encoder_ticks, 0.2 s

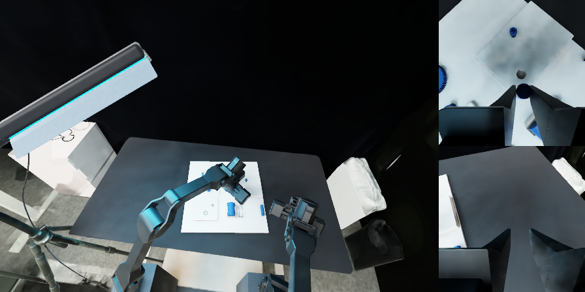R joints -22 58 33 -18 1 1, 282 -363 118, 68 -28 -68, -38 -92 0, 22. L joints -43 126 106 -44 1 0, 386 -116 78, 32 -31 -90, -69 -73 1, 13. Camera -44 -67 861, 66 4 -75, 7 -100 1
1802,2712,2426,1846,2058,2056,22,1557,3481,3256,1547,2056,2047,13

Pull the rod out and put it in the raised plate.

1786,2704,2420,1852,2053,2054,22,1556,3510,3304,1523,2055,2047,0
